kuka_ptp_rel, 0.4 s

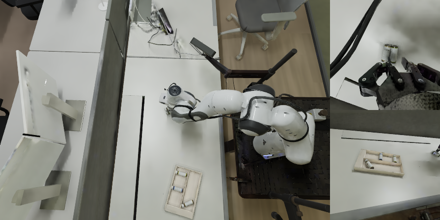R joints -16 47 -7 -101 12 147 -61, 605 -253 58, 0 0 -100, -51 86 0, 40. Camera 649 151 1325, 0 -30 -95, -100 -1 0

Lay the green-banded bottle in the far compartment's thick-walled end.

PTP_REL {A1 0.04, A2 0.45, A3 0.04, A4 0.15, A5 0.19, A6 0.30, A7 0.49}
GRIP(39.3)
